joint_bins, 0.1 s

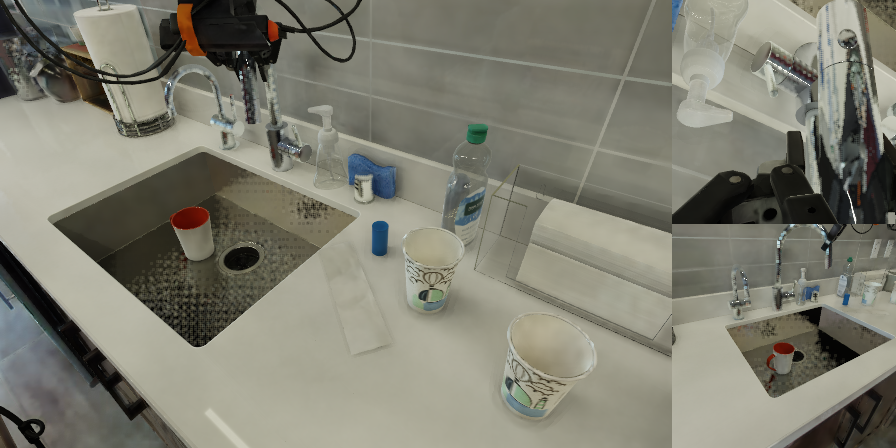R joints -4 -1 9 -122 28 145 -53, 642 93 290, 42 30 -86, -61 79 -1, 37. Camera 219 -460 498, 58 53 -62, 64 -76 -5

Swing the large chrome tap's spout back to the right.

126 136 126 140 129 121 119 107
